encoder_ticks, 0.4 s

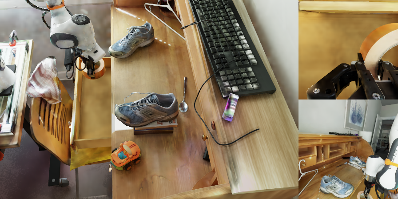R joints 12 27 -3 -147 7 174 3, 411 48 112, -3 -1 -100, 4 100 -1, 23. Camera 582 -834 1171, 7 55 -83, 99 -12 0
2181,2355,2009,372,2132,4028,2080,23

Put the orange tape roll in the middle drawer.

2145,2503,2046,442,2137,4126,2073,0
